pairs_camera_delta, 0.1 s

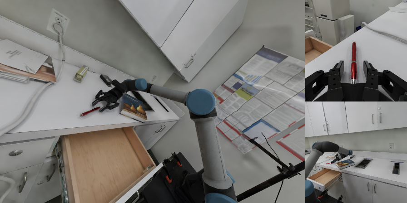R -281 24 502, -37 54 -75, -79 -62 -6, 39. Camera 356, 60 -74 -29

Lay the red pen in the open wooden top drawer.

position x=+0 y=+0 z=-2 rotation rx=+0.5 ry=+0.3 rz=+0.1 grip=+1
